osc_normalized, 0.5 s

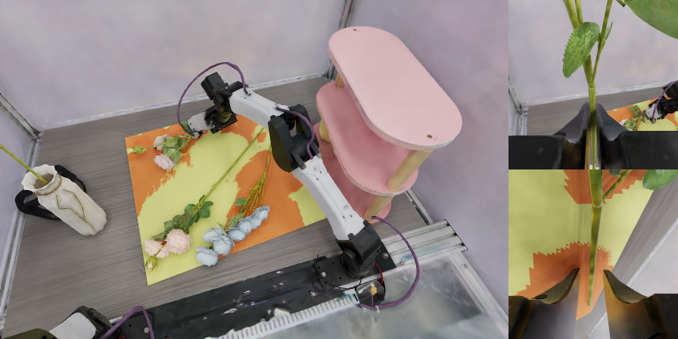R 598 -96 20, 48 17 -86, 80 32 51, 26. L 331 369 481, 96 -26 9, -27 -96 11, 3. Camera -124 -3 736, 55 -15 -82, -28 -96 0

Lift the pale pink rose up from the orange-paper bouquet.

[0.002, -0.001, -0.005, 0.003, -0.005, -0.001, 0.41, -0.024, -0.017, -0.408, -0.018, 0.023, -0.001, 1.00]
